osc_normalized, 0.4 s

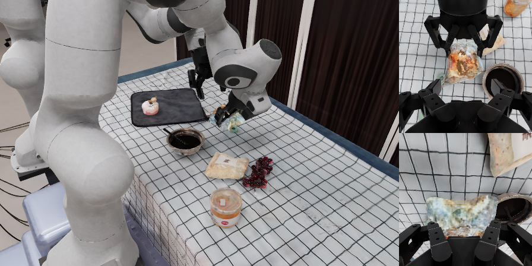R 505 -32 109, -4 45 -89, -100 -7 1, 59. L 496 44 177, 3 -42 -91, -100 -7 0, 85. Camera -56 -743 701, 43 69 -58, 84 -54 0

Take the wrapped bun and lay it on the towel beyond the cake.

[-0.001, -0.001, -0.002, 0.000, 0.000, 0.000, -0.39, 0.000, -0.005, 0.002, -0.008, 0.003, -0.005, -1.00]
